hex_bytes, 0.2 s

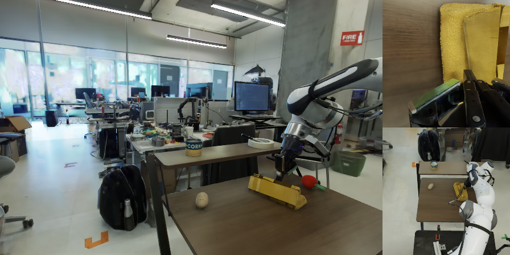R 340 308 667, -41 87 -26, -74 -48 -47, 0. Camera 357, 0 17 98, 100 -3 0

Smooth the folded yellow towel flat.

8088137FC7FE8097F9FFF
